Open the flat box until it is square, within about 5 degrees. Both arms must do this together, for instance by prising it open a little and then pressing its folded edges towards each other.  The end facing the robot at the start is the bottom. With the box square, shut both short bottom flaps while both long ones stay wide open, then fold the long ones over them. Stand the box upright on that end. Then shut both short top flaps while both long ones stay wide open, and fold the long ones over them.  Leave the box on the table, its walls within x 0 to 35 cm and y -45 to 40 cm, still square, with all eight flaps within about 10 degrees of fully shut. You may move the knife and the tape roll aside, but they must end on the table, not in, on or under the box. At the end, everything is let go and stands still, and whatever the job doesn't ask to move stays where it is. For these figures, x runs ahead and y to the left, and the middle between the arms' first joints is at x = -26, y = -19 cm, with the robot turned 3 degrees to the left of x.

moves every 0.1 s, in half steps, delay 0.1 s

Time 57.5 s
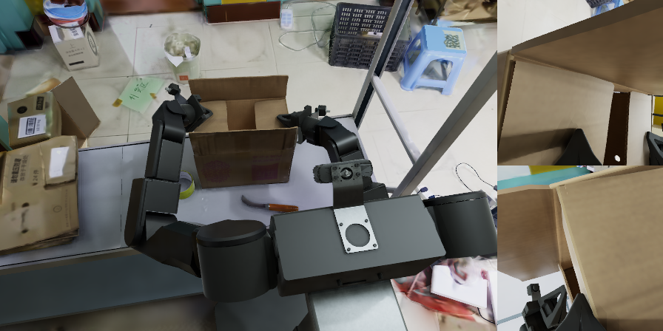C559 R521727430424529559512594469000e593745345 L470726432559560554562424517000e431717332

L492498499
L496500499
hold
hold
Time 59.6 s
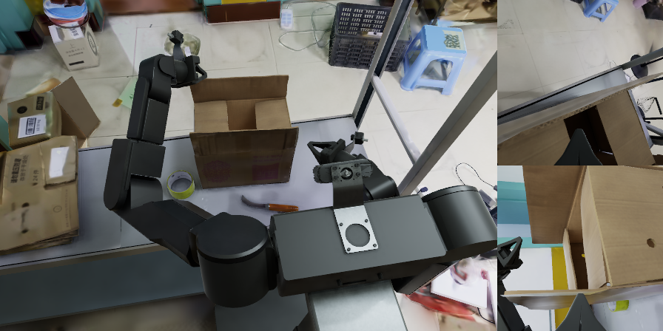C559 R539717397433524570524597490000e612748320 L469696444560563549580446473000e424693347

R434472467512494500500 L523520544501510508500
R421476486510496502500 L518540529501506504500
R413474497510496504500 L519556519499506504500
R441476505508496503500 L521540509
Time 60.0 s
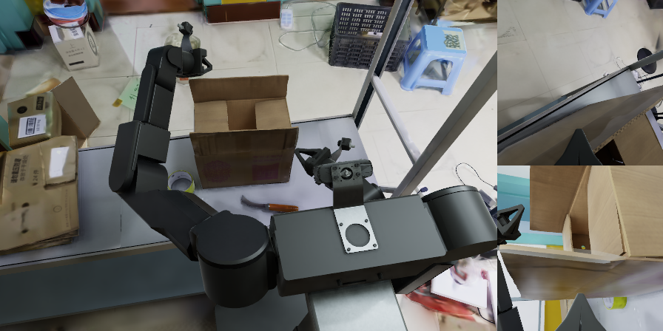C559 R529716392434523571529596496000e608749323 L471699452559565548581452466000e428688354

R473480502 L522520503
R489476519e475500516 L522506477
R487472534503500505500e471498532 L523508455
R485470546501500504500 L530510436502506500500
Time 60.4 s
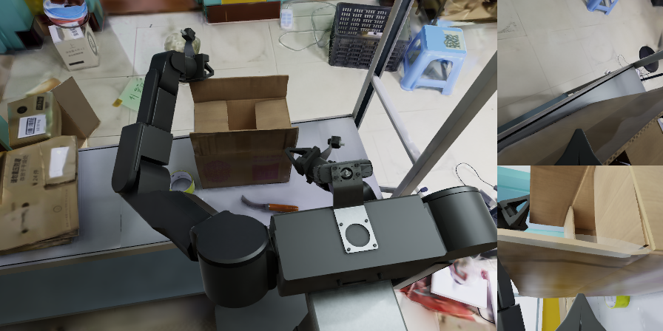C559 R524717393432524570530595497000e603749327 L473704451559566547581451467000e428691353

R486470550502500502500 L519516430
R488478549498502500500 L519522432e469514451
R485488544494500497500 L520526434e473512451
R486494540495498495500 L518530440
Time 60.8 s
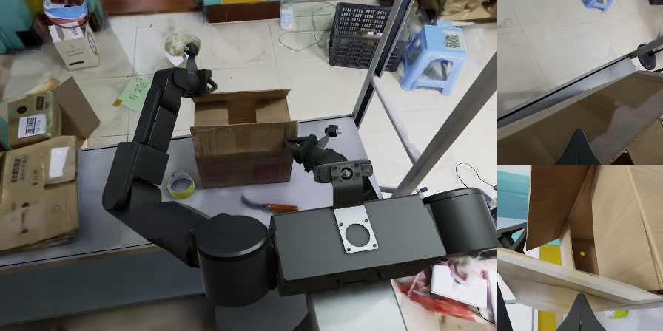C559 R523717402434529569534594493000e600747335 L475708439559565548581451467000e423695344

R486500536493498495500 L523534445500506500500
R487510528493500495500 L519540454
R488512522494500497500 L514536464
R490504515 L510524475
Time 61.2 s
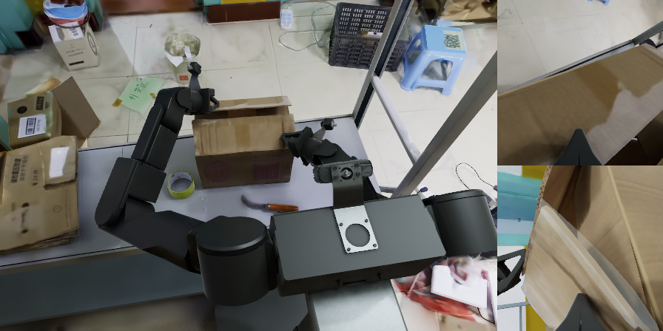C559 R522722407436538567540591486000e599746342 L476716430559566546581451467000e420699336

R490502511502498502500 L511520481
R491502509 L510518487
R493508505 L508522487
R498510502 L506518489
